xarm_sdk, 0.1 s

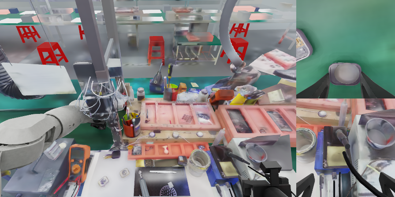R 360 -317 225, 79 -8 -61, 0 -99 14, 89. L 735 367 16, 7 -2 -100, -15 -99 1, 42. Base. Camera 158 60 789, 74 1 -67, 1 -100 0
right.set_servo_cartesian([359.8, -317.5, 224.9, 167.5, -51.2, 9.8])
right.set_gripper_position(841)
left.set_servo_cartesian([735.2, 367.3, 15.7, 179.5, -4.0, -8.4])
left.set_gripper_position(396)
base.move(0.0, 0.0, 0.0)

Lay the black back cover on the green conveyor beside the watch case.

right.set_servo_cartesian([359.9, -318.5, 221.8, 167.1, -51.2, 10.0])
left.set_servo_cartesian([733.7, 372.8, 10.3, 179.8, -3.7, -8.1])
left.set_gripper_position(318)
